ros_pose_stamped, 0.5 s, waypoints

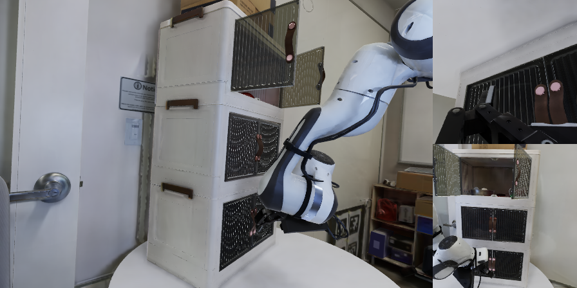R 701 -51 145, 60 -18 -78, 30 96 0, 88. Camera 154 571 440, 82 -57 -2, -57 -82 6
pose: {position: {x: 0.7010, y: -0.0506, z: 0.1452}, orientation: {x: 0.141, y: 0.933, z: -0.050, w: 0.326}}
gripper: {position: 0.0878}

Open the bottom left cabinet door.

pose: {position: {x: 0.7376, y: -0.0537, z: 0.1443}, orientation: {x: 0.140, y: 0.934, z: -0.049, w: 0.326}}
